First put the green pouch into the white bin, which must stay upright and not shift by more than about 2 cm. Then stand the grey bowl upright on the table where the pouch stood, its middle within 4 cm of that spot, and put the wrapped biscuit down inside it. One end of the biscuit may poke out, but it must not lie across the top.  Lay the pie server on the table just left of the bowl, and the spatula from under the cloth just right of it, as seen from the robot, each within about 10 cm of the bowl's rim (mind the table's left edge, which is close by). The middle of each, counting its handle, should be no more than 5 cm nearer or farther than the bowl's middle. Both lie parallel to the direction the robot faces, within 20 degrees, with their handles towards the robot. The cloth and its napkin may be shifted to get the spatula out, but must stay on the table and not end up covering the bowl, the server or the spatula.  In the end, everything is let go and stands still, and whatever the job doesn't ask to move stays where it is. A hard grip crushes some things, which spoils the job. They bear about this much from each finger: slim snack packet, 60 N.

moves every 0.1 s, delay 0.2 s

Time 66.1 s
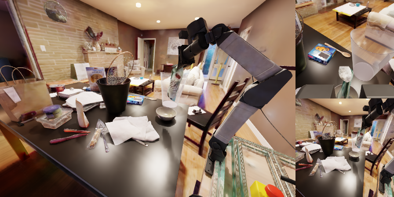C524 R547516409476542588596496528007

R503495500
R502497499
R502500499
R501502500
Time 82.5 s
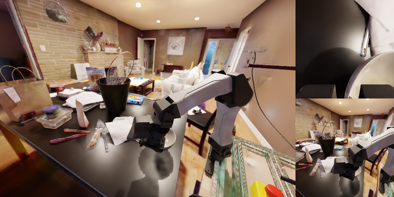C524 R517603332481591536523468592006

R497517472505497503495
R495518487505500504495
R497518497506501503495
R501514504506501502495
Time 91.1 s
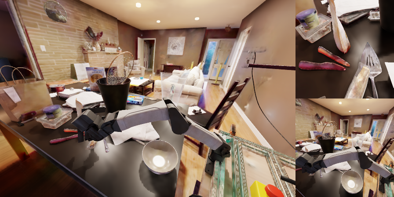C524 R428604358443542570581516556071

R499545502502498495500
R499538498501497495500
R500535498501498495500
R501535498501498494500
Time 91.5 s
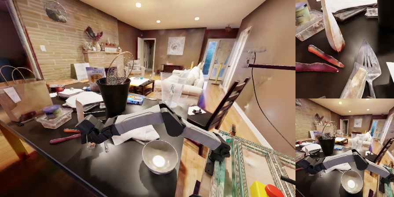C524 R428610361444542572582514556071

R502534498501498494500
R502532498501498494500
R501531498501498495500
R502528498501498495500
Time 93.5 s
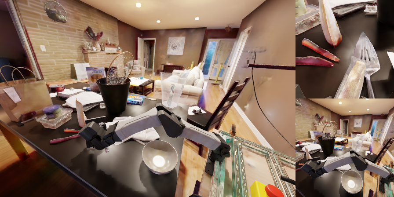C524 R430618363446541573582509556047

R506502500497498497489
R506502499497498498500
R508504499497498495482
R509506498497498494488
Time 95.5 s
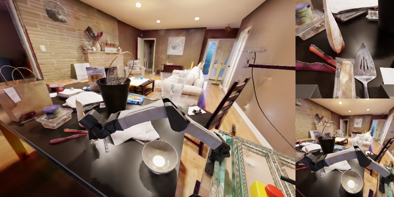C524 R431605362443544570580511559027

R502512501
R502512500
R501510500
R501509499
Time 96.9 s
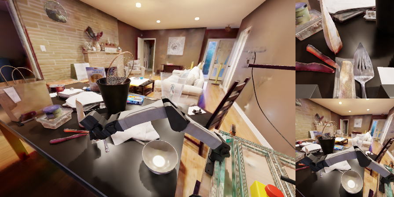C524 R432607363444544571581509558027

hold
hold
R502487496500494500490
R504476493500488499490
R518462490499484498490
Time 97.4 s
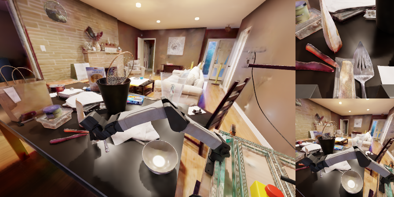C524 R432608363444544571581509558027

R525439490498482500490
R537426486497482501490
R543425483496483502490
R551441477496483499490
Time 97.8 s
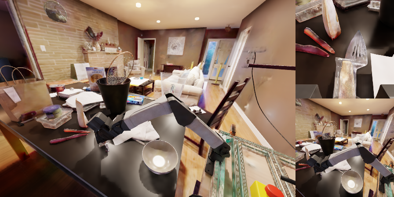C524 R443606360441553562573502568027

R557460473496483495490
R561476471496482491490
R565484469496481488490
R568486466495479488490
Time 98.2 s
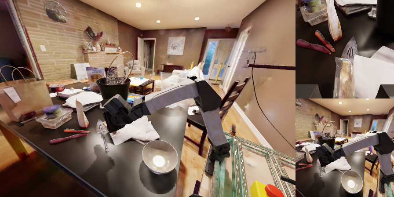C524 R461592356436556552565504576027

R569485465495479488490
R571487466495478489490
R572490466495477489490
R574496467495476488490
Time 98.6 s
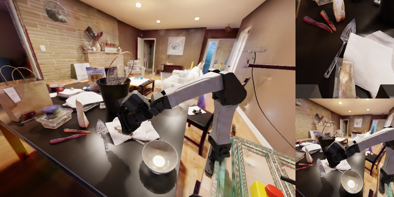C524 R482589348435566539552501585027

R575500468495476487490
R574500469495476488490
R573500470495477489490
R564501472496479492490
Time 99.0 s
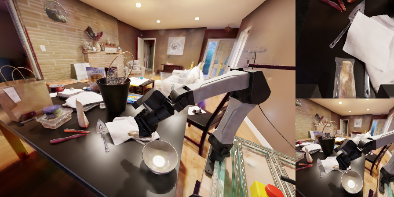C524 R503588340436574523535501594027

R555503474496481495490
R541516479497485497490
R531526484498488498490
R523536488499491498490
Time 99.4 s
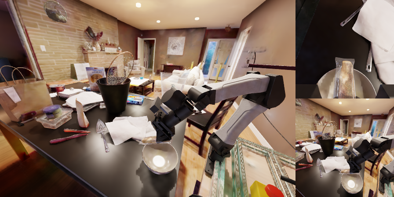C524 R520589334437577510520504598027

R515538490499493500490
R506529492499495502490
R500520492499495505490
R496512493498496505490
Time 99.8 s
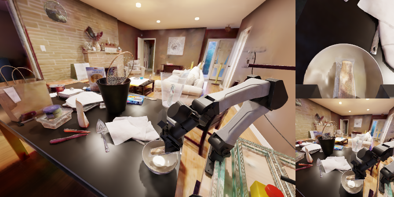C524 R529604333444583508516502599027

R497511494499496504490
R498506495499496503524
R498502495499496503524
R499500495499496502519
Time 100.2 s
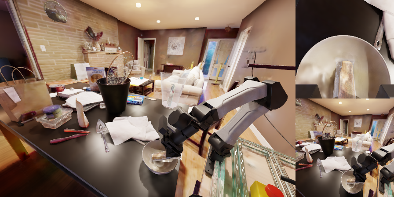C524 R529609332442581507516503599031

R500500495499496502500
R501500495499496501500
R502500495499496501500
R501499496499497501500
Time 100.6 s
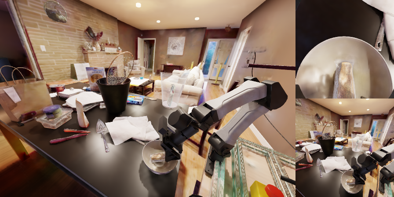C524 R528609332441581506515503599051

R501499497
R500498498
R499497499
R499498500
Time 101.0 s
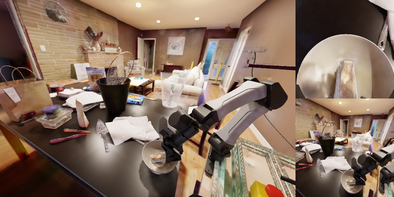C524 R529609331441581505513504599051

hold
hold
R509493501501500496500
R518486502501500493500
R515469501501499495500
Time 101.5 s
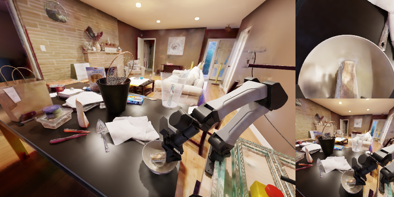C524 R529609331441580504512504599051

R506453499500497499500
R488453513499502499500
R477460529498507497500
R470481546498512491500
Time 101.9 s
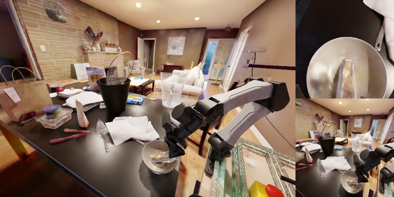C524 R530599331441580503511504599051

R469497552498514488500
R469507551497513486505
R469509549497512486505
R467507549496513488506
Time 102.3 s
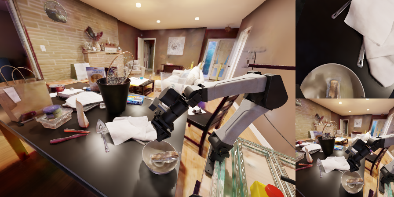C524 R517592347447584511528505596051

R467505549496513489500
R467505550496514489506
R467506549496514489500
R466508548496514490505
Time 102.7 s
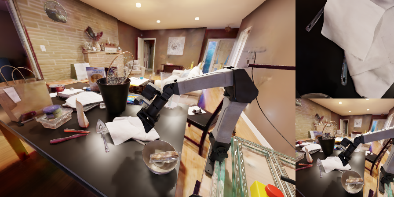C524 R503593363457589515541504591058

R467511547497513491500
R470519544497512492500
R474527541497512493500
R480535536497511493500
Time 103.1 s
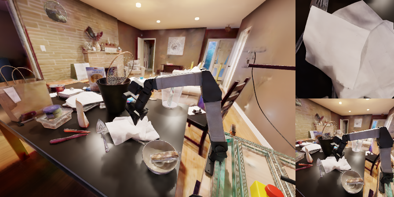C524 R489595377462591517550504587062

R482539533498510494500
R489536525498508495500
R494531519499506496500
R499528512500505497500
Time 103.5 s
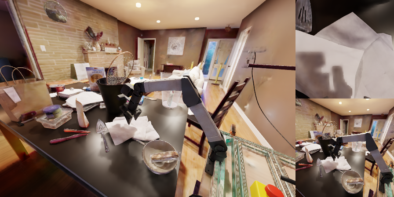C524 R479606388467593518556504583062

R499526510500505499500
R501528509500504499500
R506534506499504497500
R507528506499504496500
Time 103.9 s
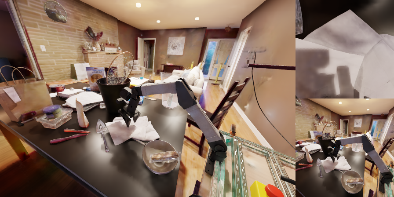C524 R478610389468593518556503582062

R506521506499504496500
R505517506499504497500
R506516506499504497500
R506516506499504497500
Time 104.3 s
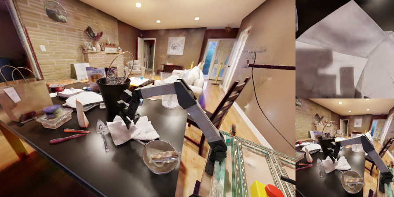C524 R479614389468593518556503582062

R506516506499504496500
R506515506499504496500
R506512505499503496500
R505508504500502497500
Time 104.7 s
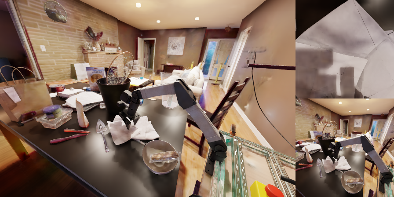C524 R479616389469593518558504581062

R505506504500501497500
R505506504501501497500
R505506503501501497500
R505506503501501497500
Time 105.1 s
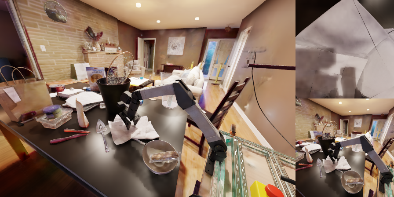C524 R479616389469593517559504581062

R505506503501501497500
R505505503
R505505503
R505505503
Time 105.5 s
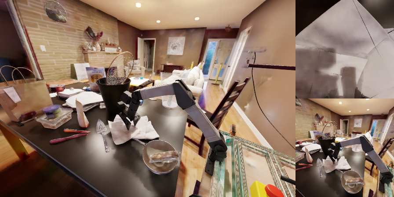C524 R479616389469594517559504581062

R505505503
R505505503
R505505503
R505505503
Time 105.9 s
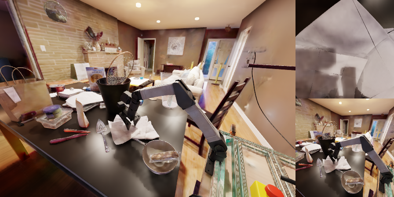C524 R479616389469594517559504581062

R512505513501499497500
R519505523501498498500
R529505533501498498500
R537505540502497497500
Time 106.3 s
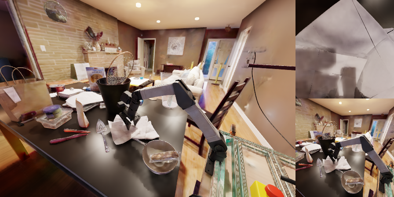C524 R479616390469593517559505580062

R543504541503497495500
R544504539502496495500
R544504536501496494500
R545504533500495494500
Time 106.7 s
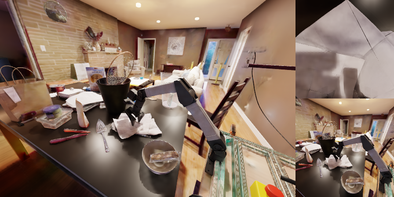C524 R486617403467593519561505579062

R546504532500495494500
R546504531499495494500
R546504531499496494500
R545504531499496494500
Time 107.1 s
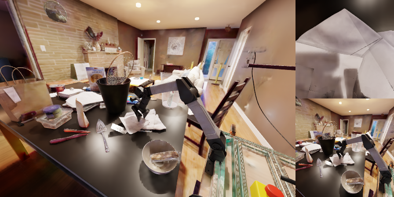C524 R497617418467592520561504579062

R540504526498497494500
R533503522498497495500
R521503510498497496500
R512503501499496496500
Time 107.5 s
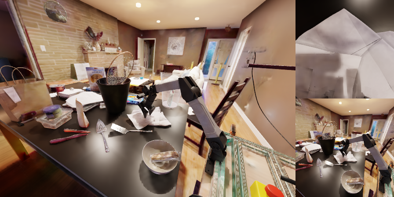C524 R507617428469593521562503578062

R506503495499495496500
R504503493498496497500
R504503493498496497500
R504503493498496497500
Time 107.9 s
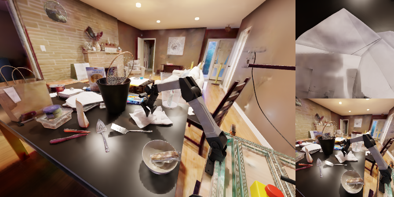C524 R510617431470593521563503578062

R504503493498496497500
R504502494498497497500
R503502494498498498500
R502502494
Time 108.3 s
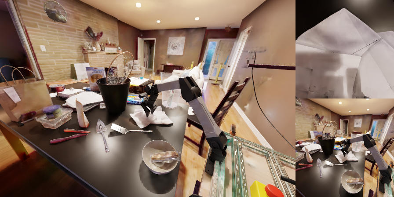C524 R511617431470593520560502580062

R502502495
R501502495
R502502496
R502502496
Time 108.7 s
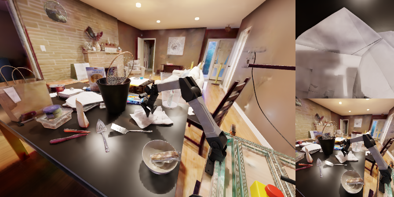C524 R511617431471594520559502580062

R502502497
R505489492497500498500
R509476486495500496500
R503457484496497498500
R492440487501494502500
R470427487508487510500
R455421483513482515500
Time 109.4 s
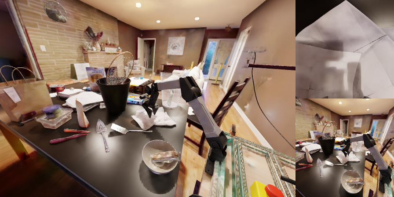C524 R516614425478597511559504581062

R449431472514477518493
R447436467514474520493
R449449466513473521487
R451463468512474521500
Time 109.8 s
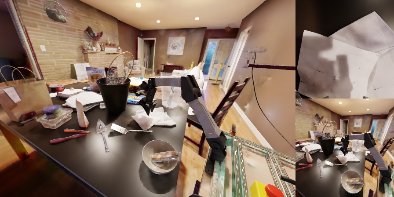C524 R508602414475596508541503591050

R450475469511475521486
R447479469511476522500
R445481472511479523490
R445482475511483524500
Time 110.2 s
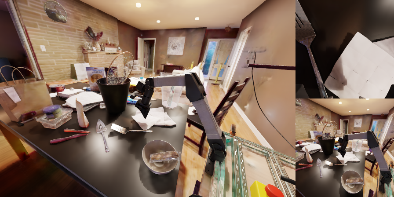C524 R501604399470595501516504599031

R448485479510487523495
R451489482508490522500
R455489486507493520500
R459489488506494519500
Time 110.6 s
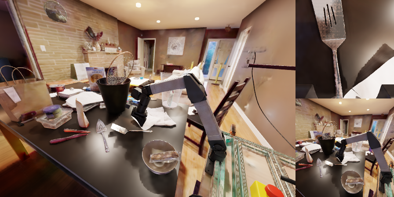C524 R495613387467594496500504600033

R462481496506497518500
R465475502505498518500
R467470507505500518500
R469471508505500517500
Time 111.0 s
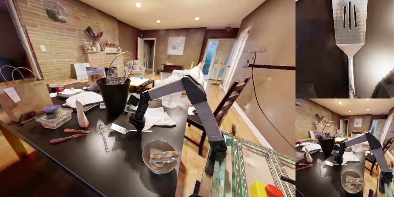C524 R493617382466594495494503600033

R471471507504500516500
R472471507504500515500
R474472506504500514500
R478474506504500513500
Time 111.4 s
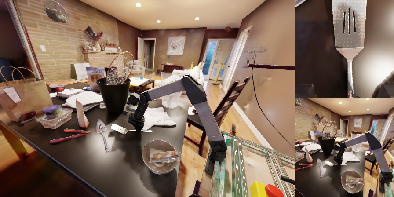C524 R491617383463593496494502600033

R481478505503500511500
R487486503502501507500
R494496501
R499502500
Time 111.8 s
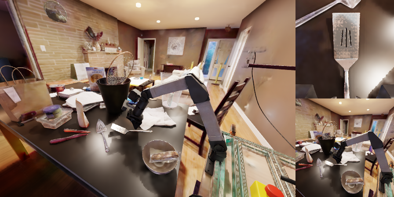C524 R486610384453588499494498600033

R502503499
R502503499
R502503500
R502503500
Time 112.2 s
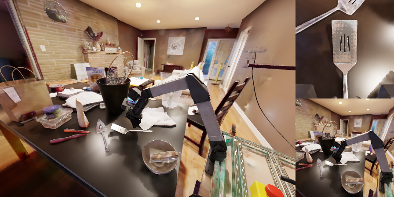C524 R484609384451587499495498600033

R502504500
R503504499
R503504499
R503504500
R503504500
R502504500
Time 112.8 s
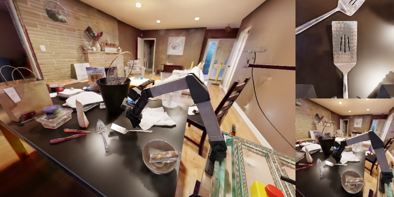C524 R484609384451587499495498600033

R501503500
R501503500
R501503500
R495513501500499500500
R490523502501498501500
R490528502
